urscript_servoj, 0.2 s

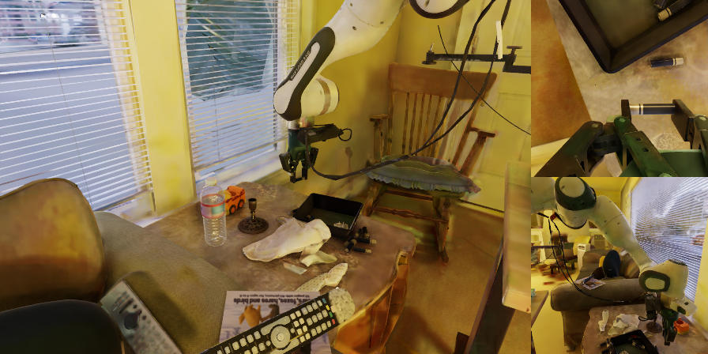R joints 14 68 -25 -82 38 141 -3, 673 -87 105, -1 0 -100, 39 92 0, 44. Camera 203 788 544, 52 -75 -40, -83 -56 -1
servoj([0.2413, 1.1798, -0.4380, -1.4397, 0.6574, 2.4536, -0.0545])
rq_move(128)

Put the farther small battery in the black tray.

servoj([0.2436, 1.1759, -0.4350, -1.4519, 0.6600, 2.4662, -0.0575])
rq_move(245)
